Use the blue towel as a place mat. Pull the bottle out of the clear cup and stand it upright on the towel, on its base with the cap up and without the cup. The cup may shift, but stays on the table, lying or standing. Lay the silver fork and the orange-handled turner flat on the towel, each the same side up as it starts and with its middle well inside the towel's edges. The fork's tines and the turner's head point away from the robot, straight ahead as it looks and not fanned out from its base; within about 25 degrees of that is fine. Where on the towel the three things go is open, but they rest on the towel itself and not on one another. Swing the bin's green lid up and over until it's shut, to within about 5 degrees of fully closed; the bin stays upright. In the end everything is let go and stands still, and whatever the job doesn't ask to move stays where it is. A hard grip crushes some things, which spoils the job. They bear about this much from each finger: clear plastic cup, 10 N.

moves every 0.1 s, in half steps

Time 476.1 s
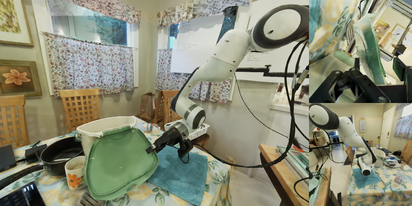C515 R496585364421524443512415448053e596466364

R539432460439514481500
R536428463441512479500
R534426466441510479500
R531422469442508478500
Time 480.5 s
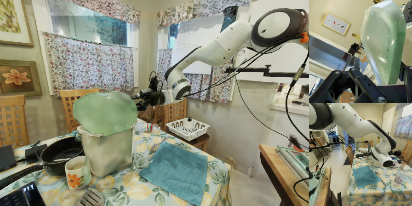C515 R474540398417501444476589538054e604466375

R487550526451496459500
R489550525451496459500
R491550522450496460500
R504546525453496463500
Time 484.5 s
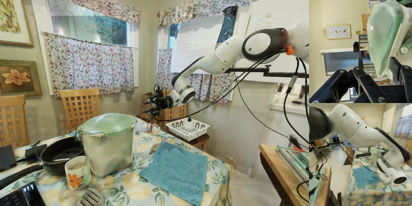C515 R491552415419505441505600501043e609475385

R548506470535482521500
R559502461540478525500
R563500451541474529500
R561498444543474530500
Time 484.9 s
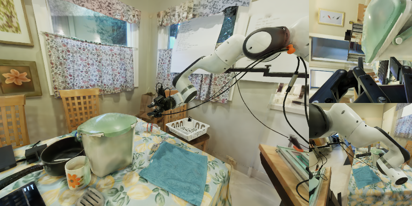C515 R497554411425509434494598521043e609473385

R555502439543472530500
R550504435543472530500
R544506430543470530500
R540508426541470529500
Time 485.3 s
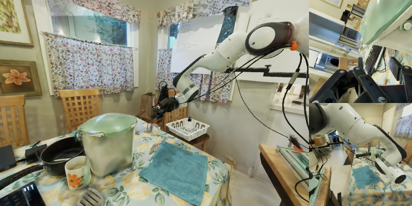C515 R503557403433515428478589539043e610469383

R537510423541468529500
R533512422543468527500
R528514423543468527500
R524516425541468526500
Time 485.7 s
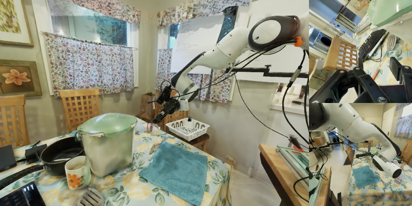C515 R507560392442522421459576551043e609466380

R520520427541468526500
R517524427542468525500
R513526428542466525500
R512526427541466526500
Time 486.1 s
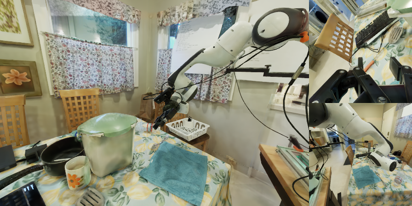C515 R508563383451530418445562556043e607463376

R507526429541464526500
R507526429541464526500
R506526430540464525500
R503526430538464526500
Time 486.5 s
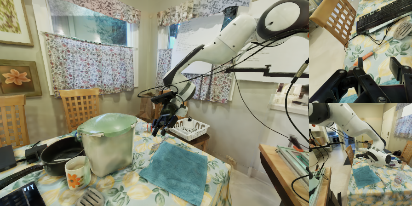C515 R508568373462542418429543555043e604460370

R502526432537462525500
R501526433537462525500
R498526434535460524500
R496526435535460524500
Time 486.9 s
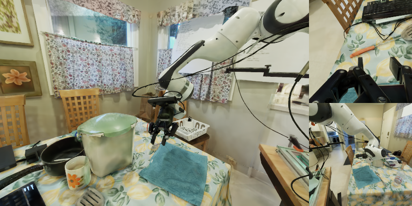C515 R508573363473555421414523545043e601458364

R495526437535458524500
R497528438535458524500
R495528439534458522500
R495526442531458522500
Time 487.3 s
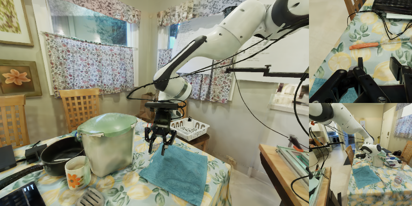C515 R506578354483566427405507529043e599456358

R494526444531456522500
R494528446531456522500
R493528448529454521500
R492528449531454520500
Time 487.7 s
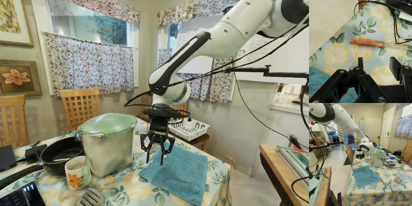C515 R505583346491576436400495508043e596456352

R490528451529454518500
R489528452528454520500
R489528455526452518500
R489530458526452518500
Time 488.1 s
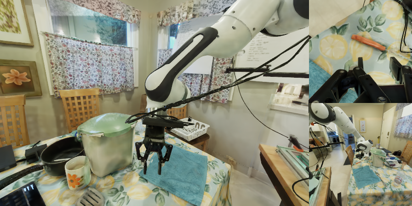C515 R503587339497585447402487484043e594456346

R488534460526452518500
R487536461526450516500
R485538463526450516500
R485540465525450514500
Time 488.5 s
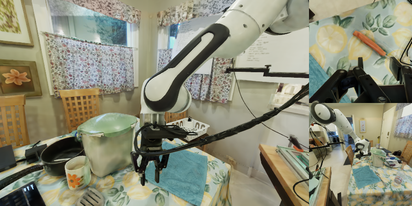C515 R501590334501591458409484463043e593456341

R484542470525450514500
R483542474523448513500
R482540478523448513500
R480540480523448513500
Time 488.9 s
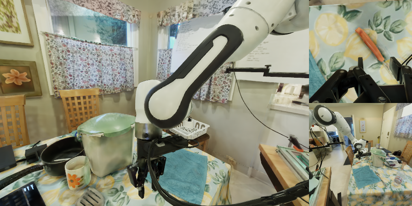C515 R500594328503596472424485437043e591458335

R478538483523448513500
R478538483522448512500
R481530488516460506500
R481528491514462505500
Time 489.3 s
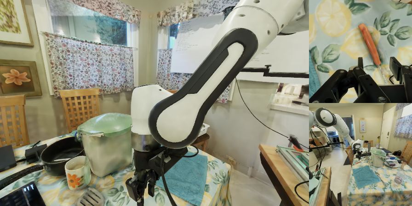C515 R499598325504599483440489421043e589459330

R480526495513462506500
R480526498513466506500
R481526494513460506500
R481528494516456506500
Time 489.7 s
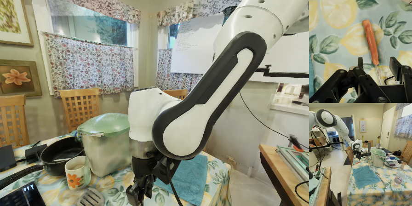C515 R498599324503600491455493411043e588460328

R483524492512464505500
R483524495513464504500
R484522497513464504500
R484520499512468505500
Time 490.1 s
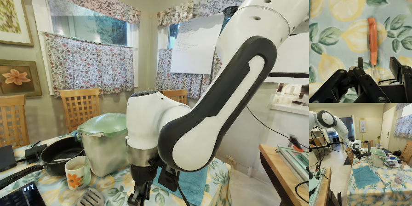C515 R497601323501600497470498405043e588461325

R486518498510472504500
R487518499506482503500
R492516500503488500500
R492514503501492499500
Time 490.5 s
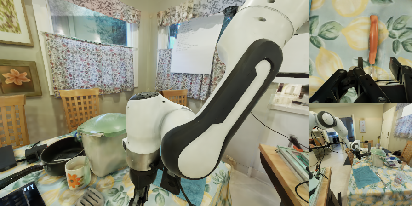C515 R496601323500600500477500403043e588462324

R492514503501494499500
R492514503500494500500
R492512500
R493510499
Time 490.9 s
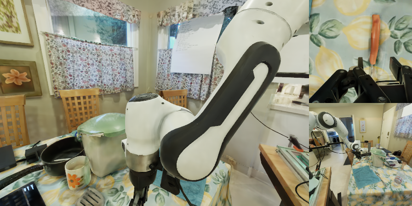C515 R496603323500600501479501402043e587463324

R494506500
hold
hold
hold
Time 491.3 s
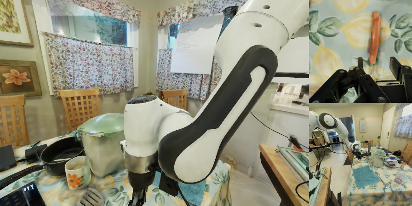C515 R495604323500600501480501402043e587464324

R503496500
R503496500
R503498500
R504498498
R503496497
R503498497
R503498497
R503498497
R504496498
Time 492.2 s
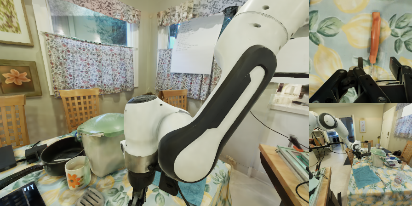C515 R495604323500600500480500402043e586464324

R503496500
R503496500
R503496500
R503506500
R501514499501502499500
R501532496501504499500
R500546494501506499500
R498554496501508499500
R493556496501508501500
R486552495500508503500
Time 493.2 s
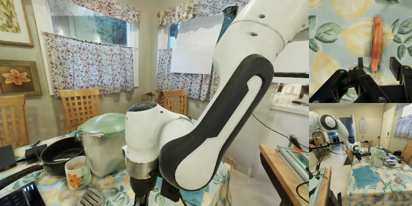C515 R497609323502600500479501402043e585466324

R483544495500508503500
R481540494500508503500
R481536494500508503500
R483530495500508503500
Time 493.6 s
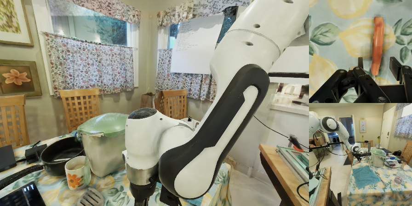C515 R497612323502600500479501402043e584469324

R483530495500508503500
R484532497500506503500
R484528497500506503500
R484524497500506503500
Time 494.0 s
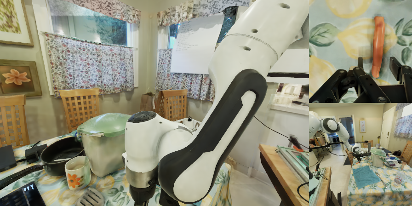C515 R496614323502600500478501402043e583471324

R484520497500506503500
R484516497500506503500
R486516498500506503500
R489514498500506503500
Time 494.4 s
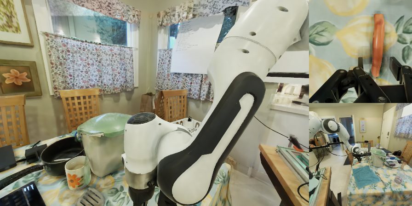C515 R495615323501600500477501403043e583472324

R491512498
R496506496
hold
hold
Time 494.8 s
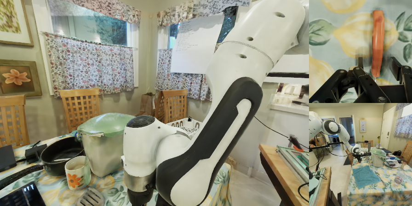C515 R494617322500600500475500403043e582474324

R501496499
R503496500
R503498500
R504498501
R504498501
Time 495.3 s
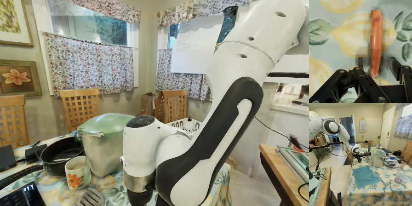C515 R494617322500600500475500403043e582474324

R504498501
R503498503
R503498503
R503498503501498499460
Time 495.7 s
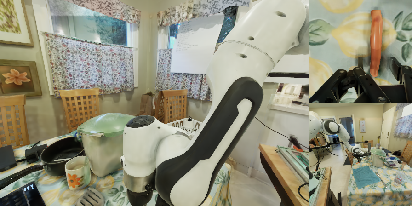C515 R494617322500600500475500403042e582474323

R503498503501498499460
R504498501501498499460
R504498501500500500469
R504498501499500499479
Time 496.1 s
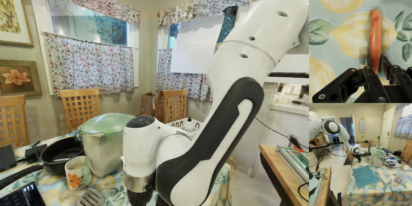C515 R494617322500600501475501403018e582474323

R504498501499500499482
R504498501499500499482
R504498501499500499482
R504498501
R504498501
R504498501
R504498501
R506488500
R508478497
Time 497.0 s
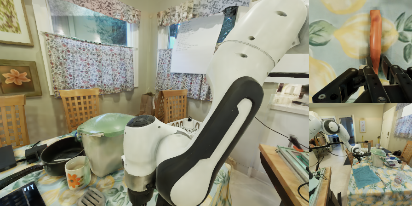C515 R495617323500600500475501403017e582473323

R523460499
R536444502
R557440511500498500490
R575440519
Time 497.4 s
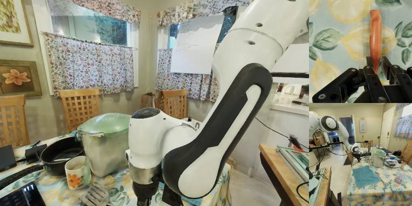C515 R498612323501600500475501403017e585468324

R576450523500496503490
R582460528502496504490
R584468532500496506490
R587472535500496506490
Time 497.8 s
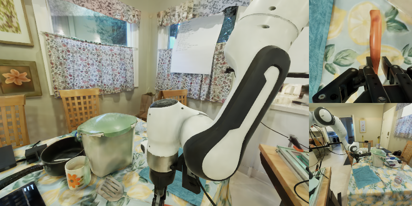C515 R511607327503600500476501403017e590458326

R564476528500496506490
R560476532500496506490
R557476538502496507490
R558478544500496508490
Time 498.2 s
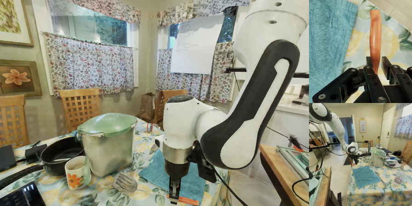C515 R524605333504600500477501403017e596451329

R554484559500496508490
R549488571500496508490
R540492576502496507490
R528498579502496507490
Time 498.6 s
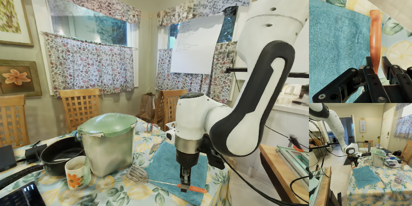C515 R534604344504600500478501403017e599447334

R517502583502496507490
R510506584500494508490
R499502561500496508490
R494510551500496508490
